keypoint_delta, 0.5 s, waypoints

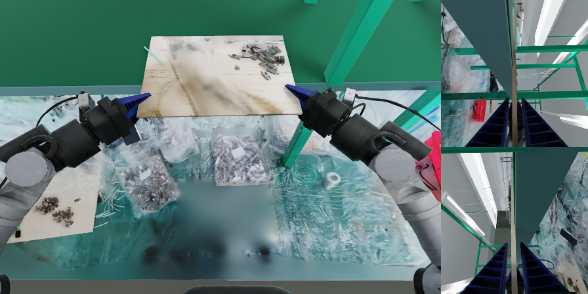R 180 471 439, -62 0 79, 0 100 0, 21. L -175 470 405, 70 0 72, 0 -100 0, 21. Camera 984, 1 87 50, 100 -1 0

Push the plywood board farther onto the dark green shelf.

R500498469500497500500506500 L508500469484494514485503514
